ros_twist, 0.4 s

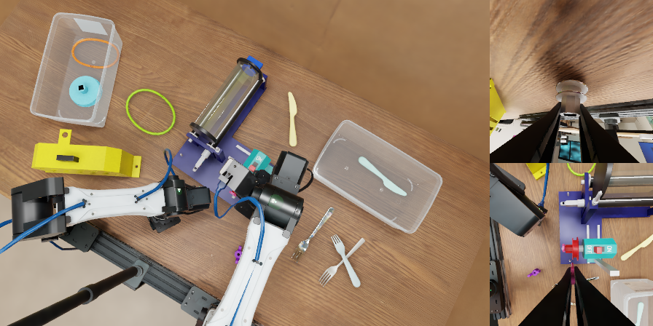R 322 -158 200, 4 35 -94, 99 -10 0, 5. L 143 33 47, -38 24 -89, -52 -85 -1, 24. Camera 271 -180 959, 14 8 -99, 49 -87 0

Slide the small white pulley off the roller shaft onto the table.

right_twist: {linear: {x: 0.000, y: 0.000, z: 0.000}, angular: {x: 0.00, y: 0.00, z: 0.00}}
right_gripper: {position: 0.000}
left_twist: {linear: {x: 0.000, y: 0.000, z: -0.001}, angular: {x: 0.00, y: 0.00, z: 0.00}}
left_gripper: {position: 0.021}
